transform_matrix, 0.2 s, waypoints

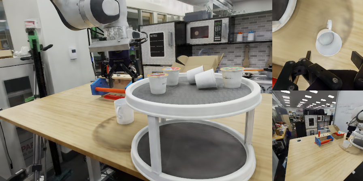R 534 -8 133, 0 0 -100, -24 97 0, 88. Camera -17 -419 310, 81 52 -27, 52 -85 -9
matrix: -0.971 -0.237 0.000 0.534 -0.237 0.971 0.002 -0.008 0.000 0.002 -1.000 0.133; gripper: 0.088

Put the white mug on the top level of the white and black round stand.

matrix: -0.972 -0.236 -0.005 0.531 -0.236 0.972 0.014 -0.008 0.002 0.015 -1.000 0.096
